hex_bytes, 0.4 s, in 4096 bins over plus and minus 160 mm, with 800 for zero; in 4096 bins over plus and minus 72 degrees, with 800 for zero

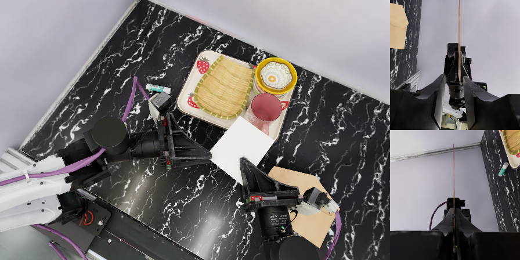R 106 506 94, -7 13 99, -10 99 -14, 1. L 18 508 114, 98 12 14, 10 -99 13, 25. Camera 766, 0 95 31, 100 0 0

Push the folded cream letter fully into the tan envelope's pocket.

9198B67C58077476DBFFF74669D9E08C08189A4B60
